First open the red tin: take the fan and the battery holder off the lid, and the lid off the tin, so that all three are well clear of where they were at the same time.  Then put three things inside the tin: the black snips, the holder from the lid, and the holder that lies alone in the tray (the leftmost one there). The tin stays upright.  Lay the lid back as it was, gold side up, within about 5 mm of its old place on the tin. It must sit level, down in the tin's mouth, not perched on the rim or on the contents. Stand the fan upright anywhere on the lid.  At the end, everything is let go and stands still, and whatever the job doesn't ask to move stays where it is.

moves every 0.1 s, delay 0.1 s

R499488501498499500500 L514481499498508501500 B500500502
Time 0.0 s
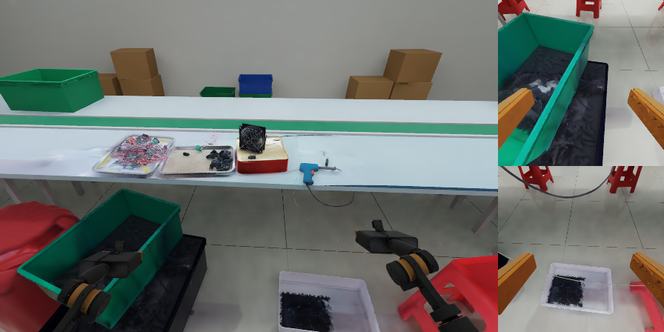C533 R605667396500558581600501500072e613644263 L394678381498558581600503501072e390649247 E500532

R496477501495498500500 L526465497496516502500
R496472504496498499500e522487522 L528458497497518503500
R497472504496499499500e527484523 L528458497497518503500
R499473503495499499500 L528457498497518503500
R496472503496498500500 L528457498496518503500
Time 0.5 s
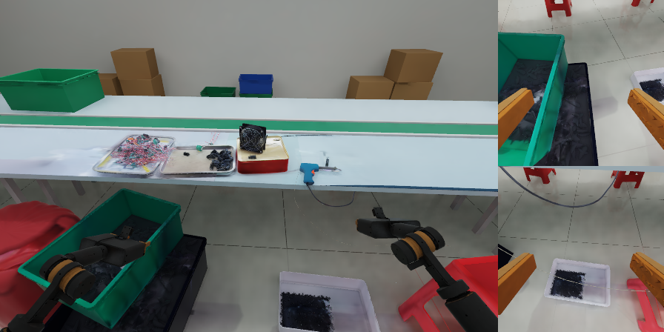C533 R603655397497565576600500503072e620639272 L408659380519564575596505472072e375644257 E500532

R496472503496498499500e519480524 L528456499496517502500
R496473503495498499500e524477526 L528455499497517502500
R498472504496498499500 L528455499497518503500
R497471504496499500500 L527456499497518503500
R496473503495499500500e513474525 L528455499497517502500
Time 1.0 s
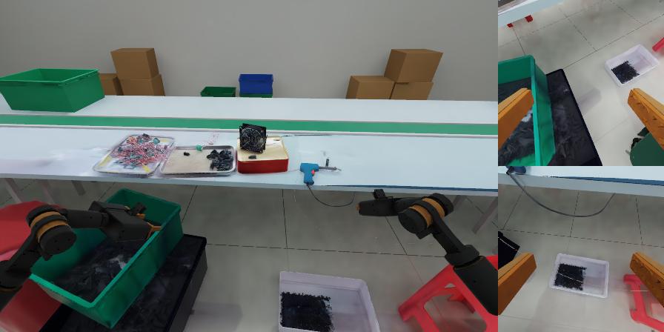C533 R601640399495571570600500507072e627628286 L425635377540570559580505440072e365630280 E500532

R496472503496498499500e517471524 L528456499497517502500
R499472503496498498500 L528455499497518502500
R496473504495498499500 L528455500498517502500
R496473503495499500500 L528455500498517502500
R496472503496499500500e506471520 L529455498497518502500
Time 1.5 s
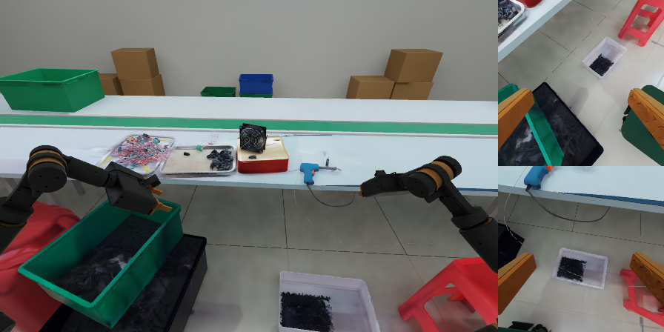C533 R600625401493578563599500511072e631615299 L441612376554575539555503417072e366609303 E500532

R496473504496498499500e507469520 L529454498497517502500
R499473504495498499500 L529454499497517502500
R498485502 L516473500498510501500
R499496500 L503493501
R499502498 L499502501
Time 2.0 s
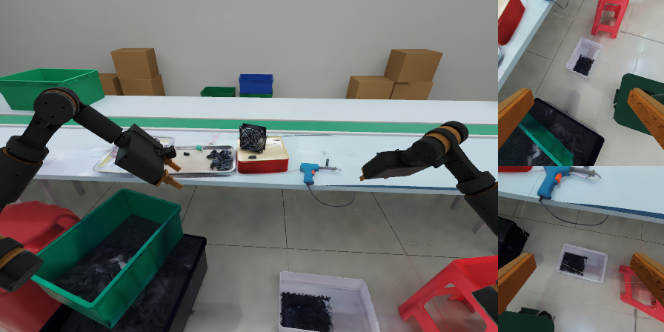C533 R598613403492581557599500514072e631602307 L454592374559578520531501405072e375590318 E500532

R499502499
R500502499
R500502499 L499502500
hold
hold
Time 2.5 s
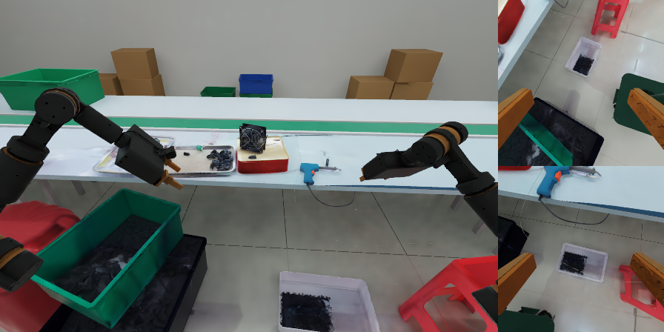C533 R598613403492582557599500514072e631602307 L454593374559578520531500405072e375590318 E500532

hold
B505501499
B510503498
B514504496
B518505496
B519505496
B519505495
B519506495
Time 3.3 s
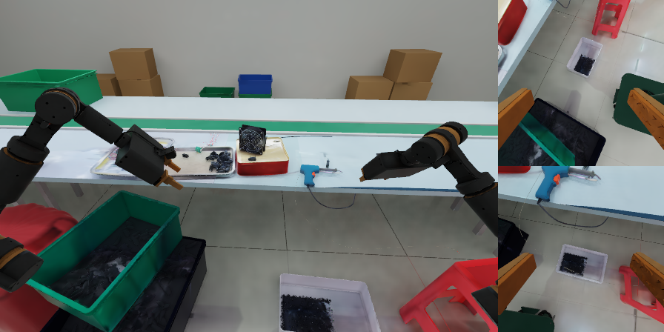C533 R602612401493582557599500512072e633601305 L457591375560578519530500405072e377589320 E500532

B519506495
B519506495
B519506495
B518506495
B518506495
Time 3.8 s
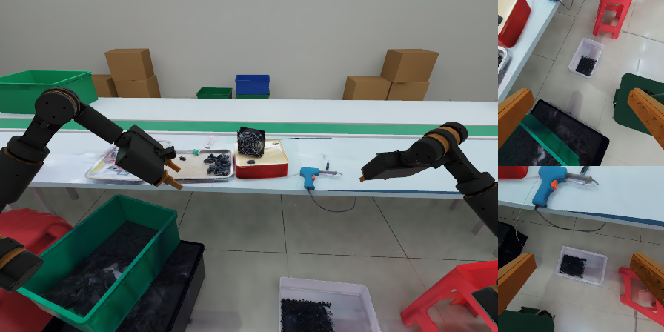C534 R598614404492582557599500513072e630603308 L454593378559578519530500405072e375591322 E500532

B518505495
B519505495
B519505495
B519506495
B519506495
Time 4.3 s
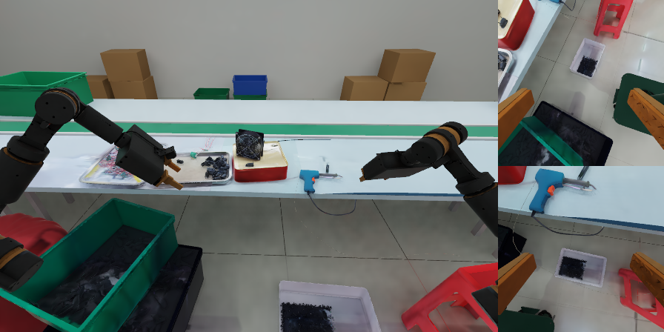C533 R604612407492582557599500513072e636601311 L460591380559578519530500405072e380589325 E500532

B519506495
B519506495
B519506495
B518506495
B518506495
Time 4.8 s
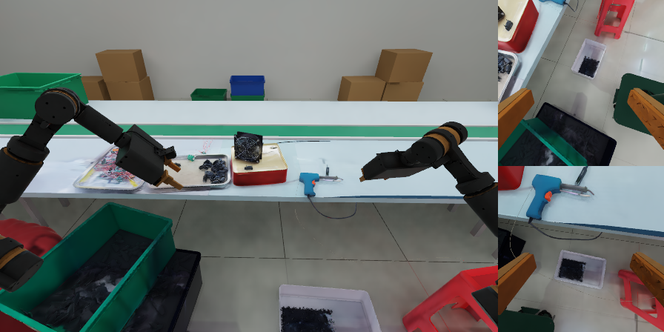C534 R598616401492582557599500513072e630605305 L454595374559578519530500405072e374592318 E500532

B518505495
B519505495
B519505495
B519506495
B519506495
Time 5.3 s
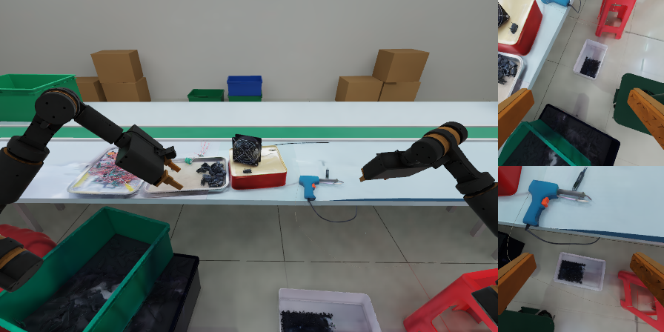C534 R597613403492582557599500514072e630603308 L453593375559578520531500405072e374590319 E500532

B519506495
B518506495
B518506495
B518506495
B519506495
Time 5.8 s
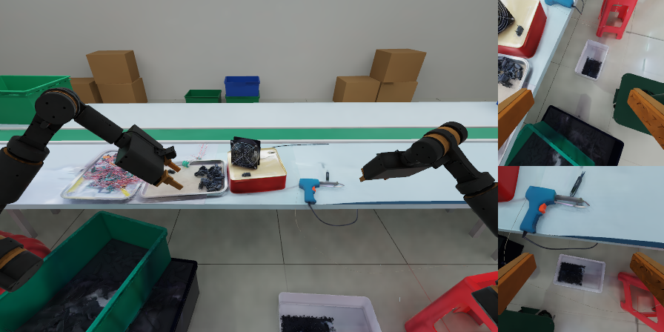C533 R599614403492582557599500513072e631603307 L455593377559578519530500405072e376590321 E500532

B519506495
B519506495
B519505495
B519505495
B518505495
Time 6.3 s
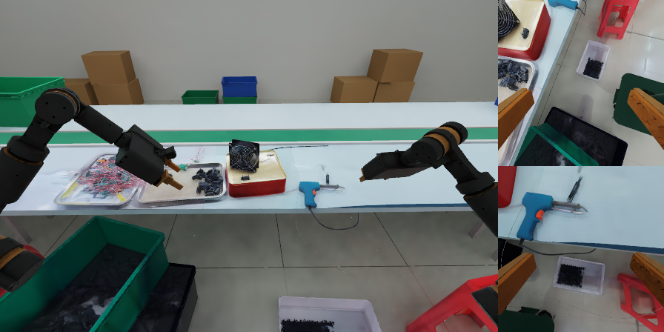C534 R599613405492582557599500513072e631602309 L455592378559578519531500405072e376589322 E500532

B518506495
B518506495
B519506495
B519506495
B519506495
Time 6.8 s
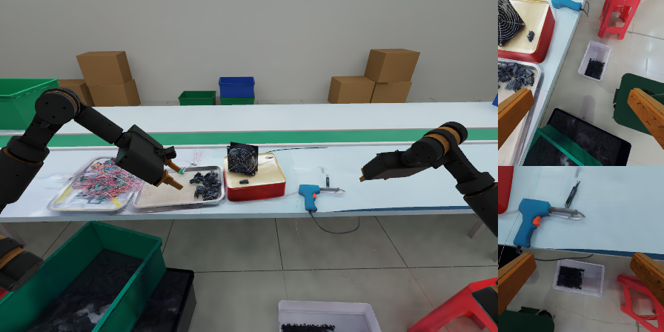C533 R602609405492582557599500513072e634598310 L457589378559578520531500405072e378586322 E500532

B519506495
B519506495
B519506495
B518506495
B518505495
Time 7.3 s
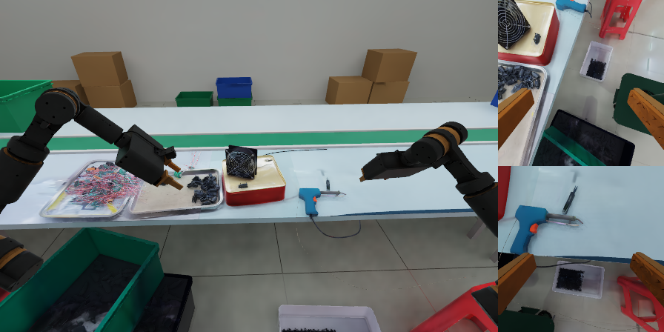C535 R597618401492582557599500513072e630607306 L453597374559578519531500405072e374595319 E500532

B518505495
B518505495
B519506495
B519506495
B519506495
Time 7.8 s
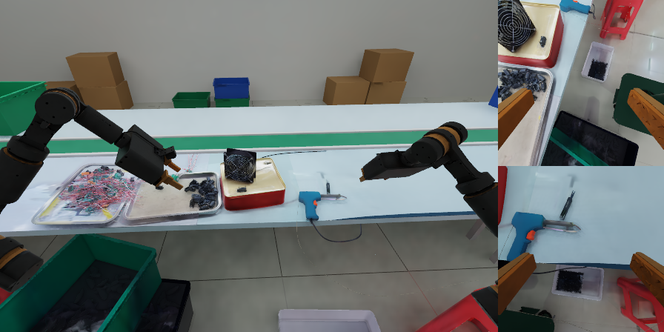C533 R598612403492582557599500513072e630601308 L453591376559578519530500405072e374589321 E500532

B519506495
B519506495
B518506495
B518506495
B518506495
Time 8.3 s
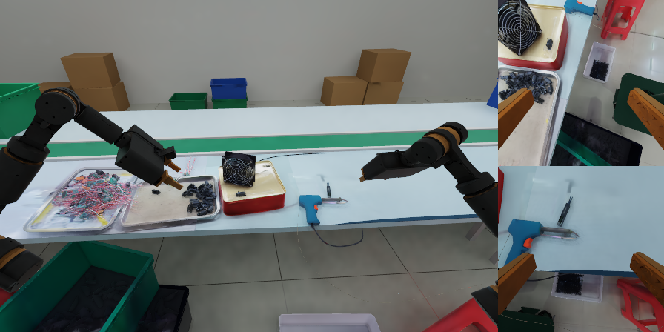C533 R599611404492582557599500514072e632601308 L455591376559578520531500405072e376588320 E500532

B519506495
B519506495
B519506495
B519506495
B518505495
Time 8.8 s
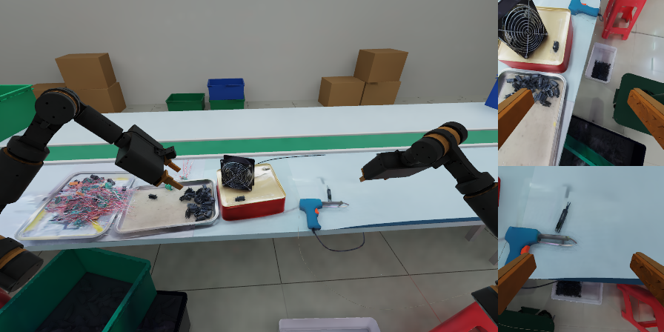C534 R595616402492582557599500513072e627605306 L451595375559578519531500405072e372592319 E500532

B518505495
B518505495
B518506495
B519506495
B519506495
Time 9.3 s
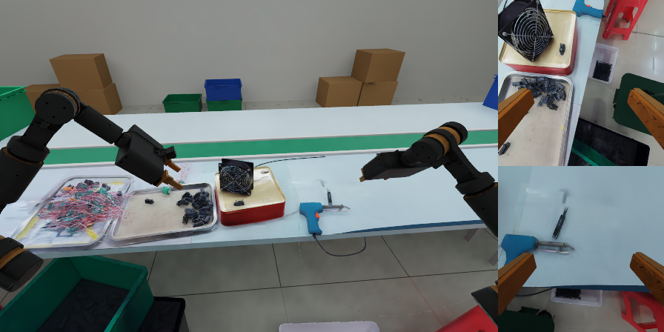C533 R597612403493582557599500512072e629602307 L453592378560578519530500404072e373589323 E500532

B519506495
B519506495
B519506495
B518506495
B518506495
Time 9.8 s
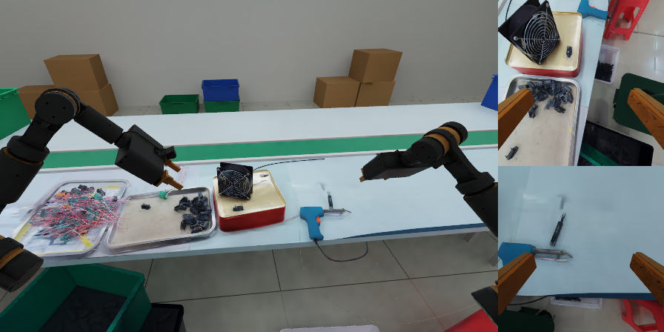C534 R595614401492582557599500513072e627603306 L451594375559578519530500405072e371591320 E500532

B518506495
B518506495
B519506496
B519506496
B519505495
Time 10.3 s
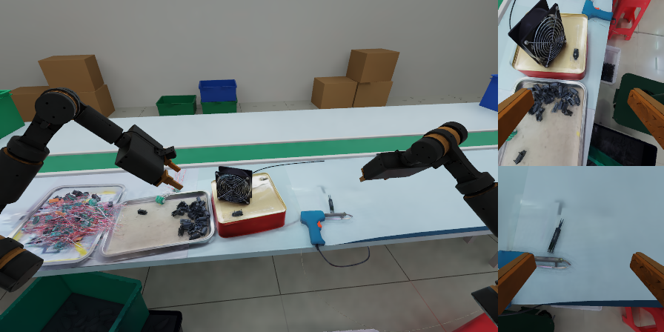C533 R599607407492582557599500513072e630597311 L454587380559578519530500405072e375584325 E500532

B519505495
B518505495
B518506495
B518506495
B519506495
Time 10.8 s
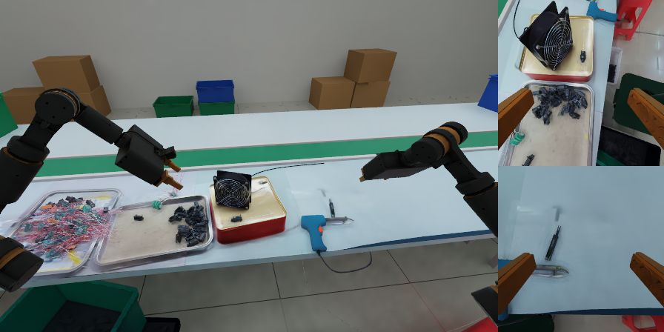C533 R599615399492582557599500513072e630604303 L455594373559578519530500405072e375592318 E500532

B519506495
B519506495
B518506495
B518506495
B518506495
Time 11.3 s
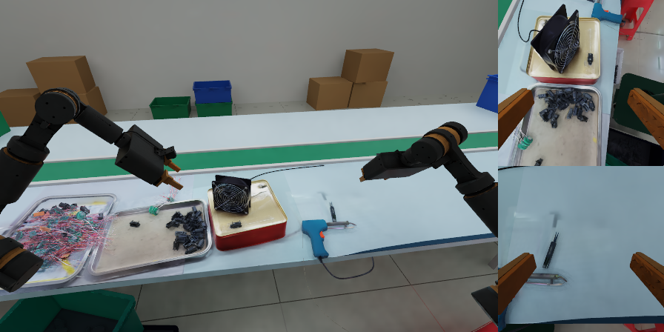C533 R599614407492582557599500513072e630604311 L454594381559578519530500405072e375591325 E500532

B518506495
B519506495
B519506495
B519506495
B519505495
